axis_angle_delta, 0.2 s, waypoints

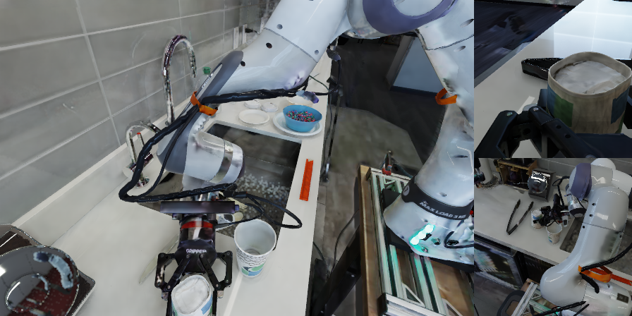R 424 434 238, -41 87 -26, 91 42 -3, 72. Camera 321 553 692, 27 -75 -61, -92 -38 6

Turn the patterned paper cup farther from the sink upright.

position: 0.5 0.5 -1.5; rotation: 0.80 -0.55 0.24 1.7; gripper: 7.2
